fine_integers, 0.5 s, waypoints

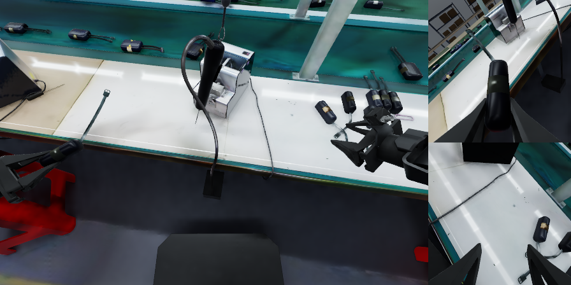R 468 -294 139, 71 37 -60, 64 -70 32, 53. L 406 400 133, 70 -65 -28, -69 -53 -49, 27. Base. Camera 221 25 533, 50 0 -87, 0 -100 0
46848,-29382,13911,-25089,-12065,-13921,5349,40563,39962,13328,19358,-14482,18046,2709,0,0,0

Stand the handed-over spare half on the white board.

53334,-35764,11578,-27213,-7756,-12394,5408,52022,43326,11044,23987,-8404,16730,1444,0,0,0
